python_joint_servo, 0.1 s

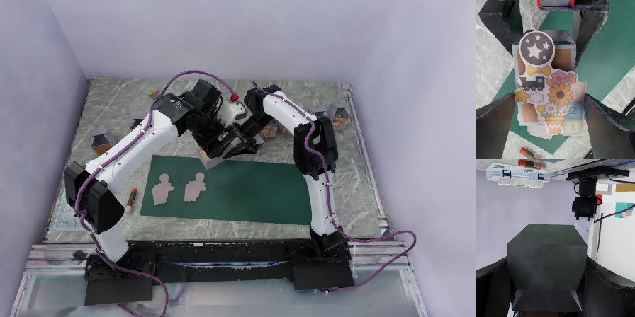R joints 22 129 107 -78 -54 77, 316 -11 157, -40 72 -57, -87 -49 0, 63. L joints -42 102 102 -59 10 17, 296 16 223, 26 -46 -85, -88 -48 0, 73. Camera -160 24 952, 48 -9 -87, -8 -100 6
right.servo_j([0.380, 2.259, 1.871, -1.370, -0.946, 1.344])
right.gripper.move(0.063)
left.servo_j([-0.730, 1.777, 1.774, -1.038, 0.171, 0.289])
left.gripper.move(0.073)

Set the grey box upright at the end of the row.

right.gripper.move(0.051)
left.servo_j([-0.734, 1.809, 1.776, -1.008, 0.159, 0.277])
left.gripper.move(0.067)
